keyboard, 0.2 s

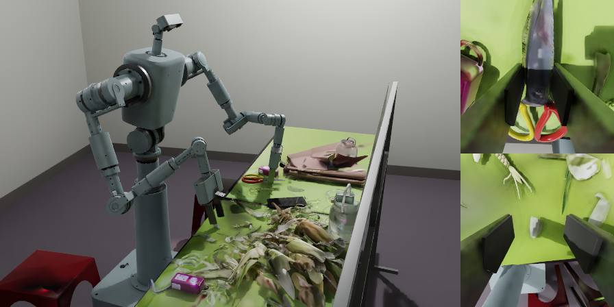R -54 842 1570, 22 97 -10, -41 0 -91, 59. L 198 869 2009, -13 99 3, -15 1 -99, 30. Camera 887, 0 34 94, 100 0 0

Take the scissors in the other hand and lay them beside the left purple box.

R> a1 w1 L> a2 f1 x11
